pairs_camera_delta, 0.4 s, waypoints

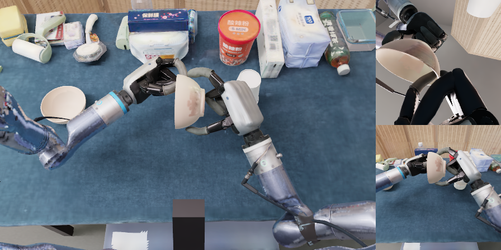R 9 -48 611, -100 -4 0, 4 -99 -10, 98, tips -34 62 141, -32 155 135, -35 79 81, -47 80 67, -56 85 47. L -5 -95 634, 79 -3 -61, 33 -82 46, 3, tips 18 100 108, 41 114 130, 33 87 75, 49 84 63, 61 85 46. Camera 701, -1 -49 -87

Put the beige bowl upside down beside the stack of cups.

R: position x=-1 y=+0 z=+0 rotation rx=+0.0 ry=+0.0 rz=+0.1 grip=-23 thumb thumb_x=+0 thumb_y=+2 thumb_z=+0 index index_x=+0 index_y=-1 index_z=+0 | L: position x=+0 y=+1 z=+0 grip=-3 index index_x=+0 index_y=+0 index_z=+0
